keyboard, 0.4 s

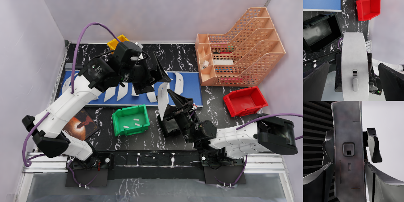R 55 610 362, -47 -36 81, -68 73 -7, 47. L 32 593 404, 64 63 44, 69 -73 3, 79. Camera 946, 1 87 49, 100 -1 0

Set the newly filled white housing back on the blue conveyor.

R> x43 L> d7 f6 s4 k1 e1
